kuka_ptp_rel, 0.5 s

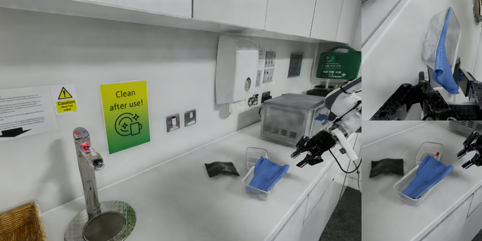R joints -38 7 -9 -126 52 98 -34, 444 -194 106, 35 74 -57, 44 41 80, 45. Camera 143 647 523, 76 -58 -30, -61 -79 -1

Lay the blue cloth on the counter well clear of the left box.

PTP_REL {A1 0.83, A2 0.00, A3 -0.78, A4 -0.08, A5 0.11, A6 0.03, A7 -0.09}
GRIP(44.2)
